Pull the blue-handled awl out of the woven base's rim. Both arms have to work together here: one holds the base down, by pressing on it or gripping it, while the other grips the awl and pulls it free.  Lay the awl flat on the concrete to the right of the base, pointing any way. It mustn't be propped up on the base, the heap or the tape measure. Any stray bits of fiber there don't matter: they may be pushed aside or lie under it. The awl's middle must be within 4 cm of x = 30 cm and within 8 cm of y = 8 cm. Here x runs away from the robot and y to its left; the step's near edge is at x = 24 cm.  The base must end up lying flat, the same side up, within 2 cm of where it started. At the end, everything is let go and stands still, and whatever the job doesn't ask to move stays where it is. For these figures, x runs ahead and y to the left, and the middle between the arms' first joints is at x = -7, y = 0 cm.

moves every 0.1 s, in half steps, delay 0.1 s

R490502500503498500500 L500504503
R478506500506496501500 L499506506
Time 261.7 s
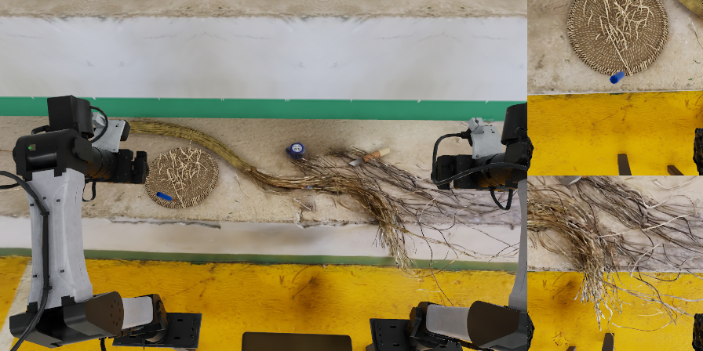C556 R604650349499588547600503497094 L424649354502588548600500495094

R451514500511488502500 L498516514496498501494
R428512499519484503500 L496520522496498501494
R438500499523488501500 L494518523
R437494505527490503494 L495524528494496499493
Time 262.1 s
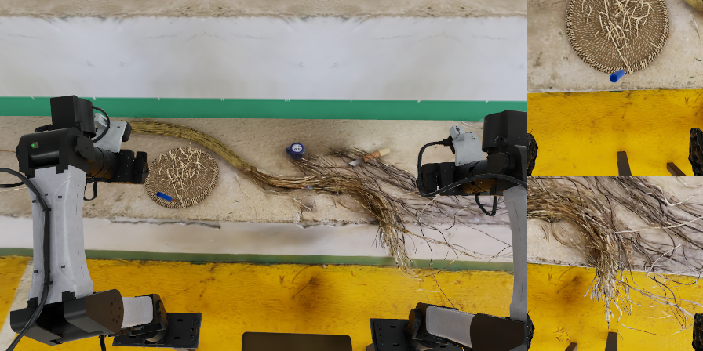C556 R595655348494588547600504506094 L424651355503589546600499495089

R435498511529492504494 L495526531494496499493
R423506512529488507500 L492532535493494500500
R423504512531488505500 L492538537493494500492
R425498518533490506500 L491540540493494500492
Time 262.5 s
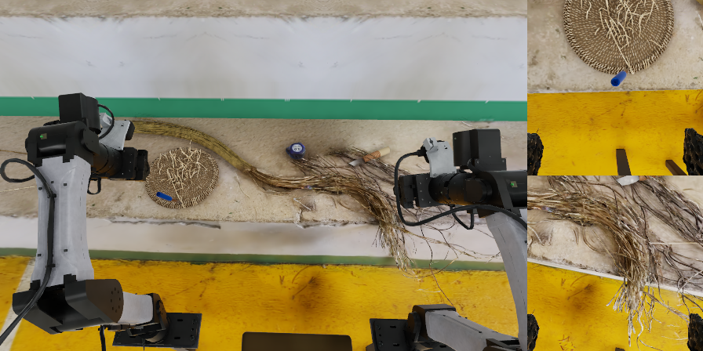C556 R582659347486583553598506518089 L423656359503591542600498496081

R425498518535492508500 L493540542491494501495
R423498519535492508494 L494540543491494501491
R424496521536492509494 L494542543491492501492
R424492524536492509500 L495540542493492500500
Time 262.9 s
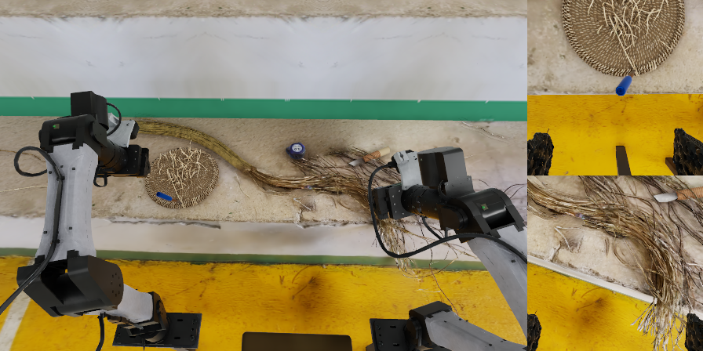C556 R568664346477577559595505530085 L422663364503593536600498498070

R425490526537494511500 L494540541491492501492
R422488525538494512500 L494542541491494501492
R422488525538492512500 L494542541491494501495
R422486525539492514494 L494538541491494501491
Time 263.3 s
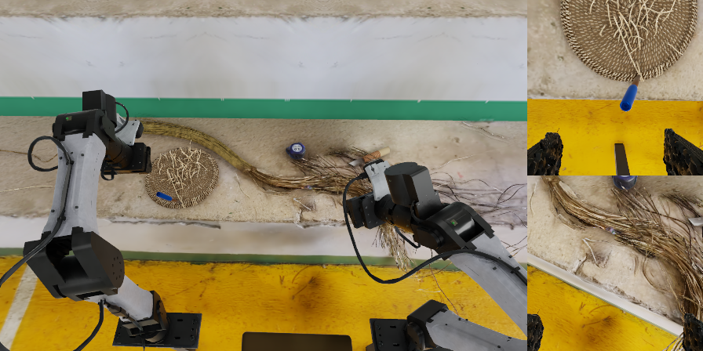C556 R554669346469571564591503541083 L421670370502595530600498500060

R421482526539492514494 L495536542491494501492
R418484526538492515500 L495534545494494502500
R415486528536490516500 L493530546495492503492
R413492529533490516500 L495526545497492502492
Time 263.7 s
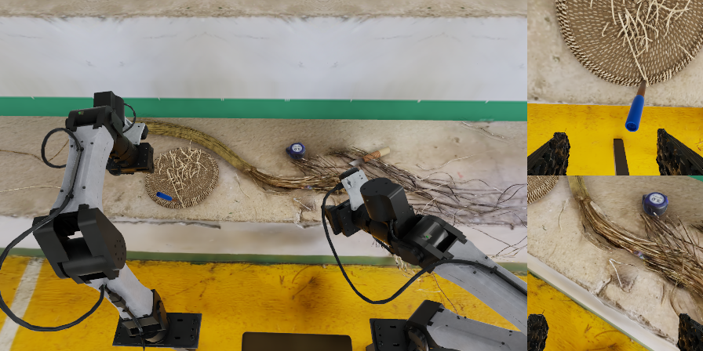C556 R541672346460561569586499551078 L420678374502597523600497502051

R412492528535488515500 L494526548495492503495
R411488526535488515493 L495528545494494502491
R410486524536486514493 L495532545494494502491
R410486524536486516500 L495532542492494503495
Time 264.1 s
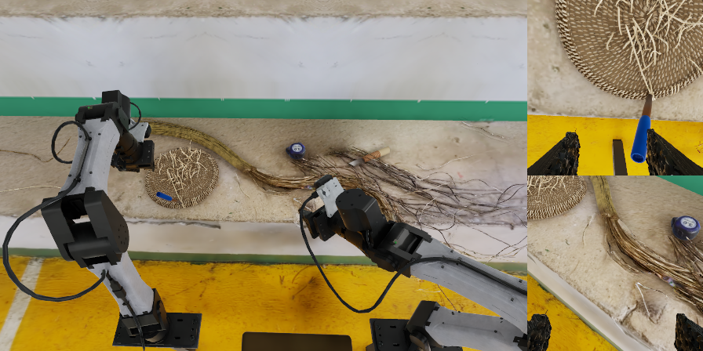C556 R527677348452553570581497558073 L418684380502598518600497505039

R408486523536484516500 L495534542492494503492
R409486520536484516500 L497534541492494503492
R408482518536484516500 L496536537491494501495
R407482517536482516494 L496538537490494502491
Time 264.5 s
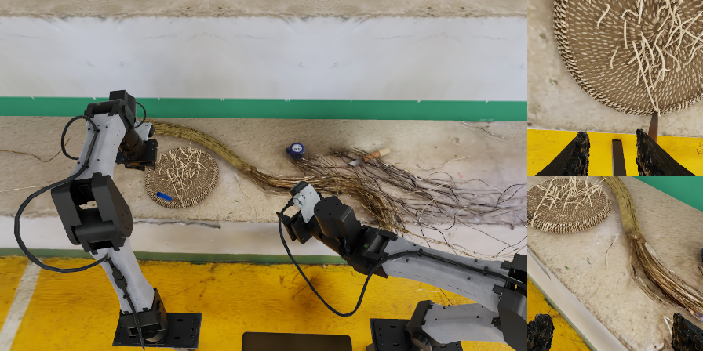C556 R513682349443544569574492566071 L417691386502599514600498507030

R408482518536482516494 L495538535490492502492
R407482517536482516500 L497540531487492502500
R403476514535480519500 L498540526487494502493
R396466512537476521500 L499540523487494502493
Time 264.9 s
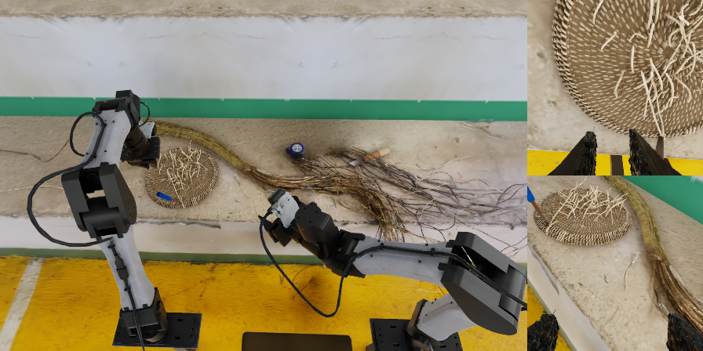C556 R501689351437537568568485572065 L416698392501599511600498509021

R391454515537476525500 L500540514484494501495
R388450515538474527494 L502536510484494501494
R388454510537472525494 L503534505484496501495
R391460508536472524500 L504534499484496501500
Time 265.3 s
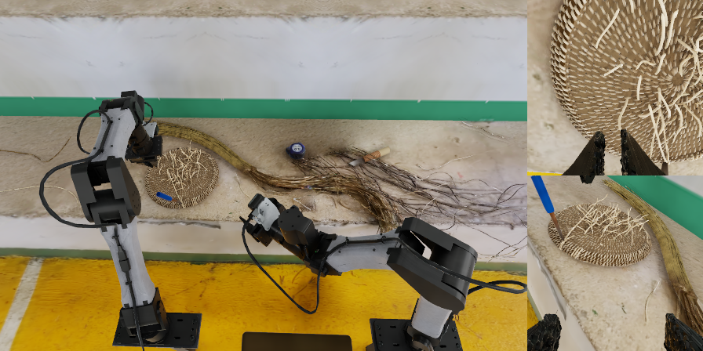C556 R487693353430528565561478576061 L415704397501600507599498511012

R390464506535472522500 L504530495484496501500
R393468507534470520500 L505526494484496501500
R396474505533470519500 L506524491486496500500
R397478503533470519494 L505520489487496502500
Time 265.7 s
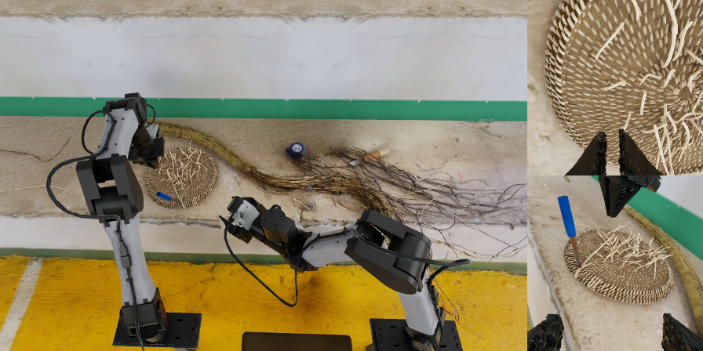C556 R470696356420516558552470580060 L415708399501600504599498513011

R399484505531470517494 L505516487487498502500
R409484503529474517500 L506514488488498501500
R412488503522480514500 L506512488488498501500
R420490505516484513500 L506508488490498502500
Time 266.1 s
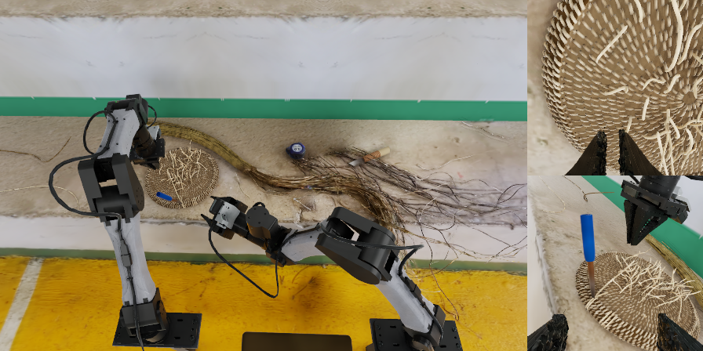C556 R458699359415508551546465582054 L415710399501600503599498513011

R431488502512488511500 L506508488490498502500
R442496501510492508500 L505506487490498502500
R450504501506494505500 L505506487490498502500
R453510503504494502500 L505506487491498501500
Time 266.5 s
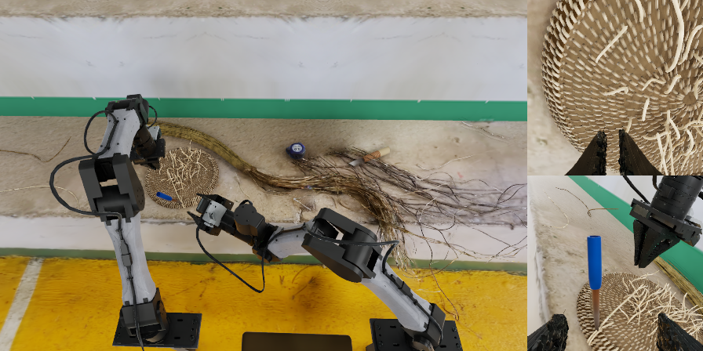C556 R449698361413502548544462581054 L415710399501600502599499513011

R464516501 L505506489493498500500
R470516502502496499495 L500502493
R473514500502496499495
R471512501
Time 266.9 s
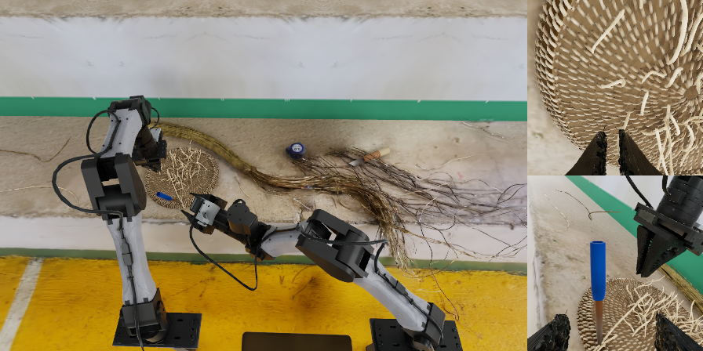C556 R444700362412501548544462581051 L416711397501600498599500514011

R473514500
R477512499
R479514498
R480512499
